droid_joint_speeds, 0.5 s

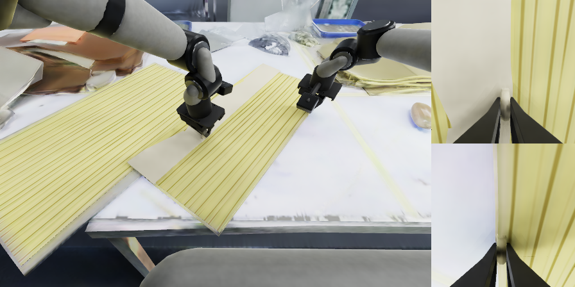R joints -71 33 -64 -54 -28 -38 -66, 605 -234 15, 12 -7 -99, 60 80 2, 9. L joints -101 23 -108 -80 114 43 1, 485 87 20, 17 -11 -98, -60 -80 -2, 9. Torso joints 439. Base. Camera 65 61 413, 69 0 -72, 1 -100 1

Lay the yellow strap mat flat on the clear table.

[-0.02, 0.07, -0.04, -0.08, 0.11, -0.02, -0.03, 1.00, -0.11, 0.04, 0.03, -0.02, 0.03, 0.16, -0.09, 1.00, 0.000, 0.000, 0.000, 0.000]
